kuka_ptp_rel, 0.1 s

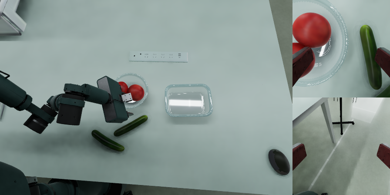R joints 74 -84 69 133 -20 -63 -157, 319 -413 106, 78 1 -62, -1 -100 -2, 86. L joints -104 -112 141 -117 27 122 -27, 406 185 109, 35 -2 -94, -14 -99 -3, 75. Camera 427 -43 762, 9 32 -94, 91 -42 -6

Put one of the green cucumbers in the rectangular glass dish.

L: PTP_REL {A1 0.25, A2 0.41, A3 3.03, A4 1.40, A5 0.63, A6 -0.34, A7 -5.13}
L: GRIP(74.1)
